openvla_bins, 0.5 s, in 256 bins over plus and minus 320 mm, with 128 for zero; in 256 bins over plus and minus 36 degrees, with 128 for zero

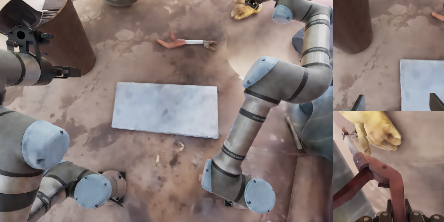R 446 -607 956, -33 -29 90, -30 93 19, 19. L -334 -123 580, 0 -15 99, 100 0 0, 88. Camera 920, -1 -34 -94

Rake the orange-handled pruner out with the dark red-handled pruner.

130 131 124 124 128 131 0 128 128 128 128 128 128 255
